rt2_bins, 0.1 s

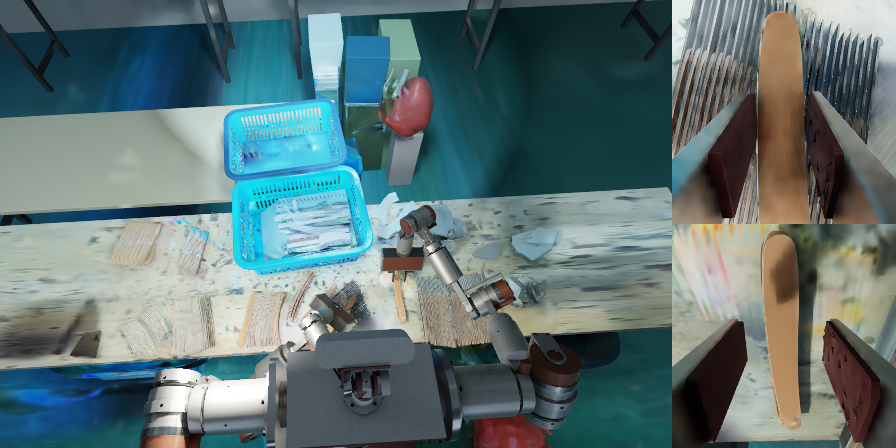R 453 -205 57, -21 1 -98, -4 -100 0, 37. L 345 8 59, 37 -38 -84, -71 -70 1, 23. Camera -82 42 1402, 51 -1 -86, -6 -100 -2

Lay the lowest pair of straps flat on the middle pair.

0 126 133 128 127 126 122 146 128 128 128 128 128 128 204
